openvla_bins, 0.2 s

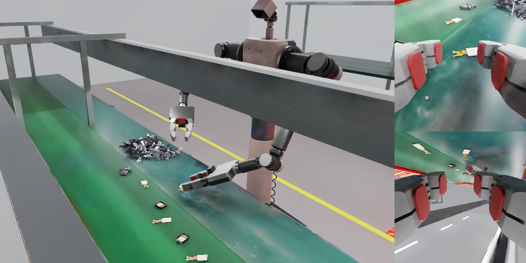R -93 37 1896, -2 66 -75, 100 0 -3, 56. L -42 249 1670, -80 31 52, 44 -29 85, 70. Base. Camera 855, 0 -94 -34

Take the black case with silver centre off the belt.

128 128 128 128 128 128 133 128 128 128 128 128 128 167 135 131 128
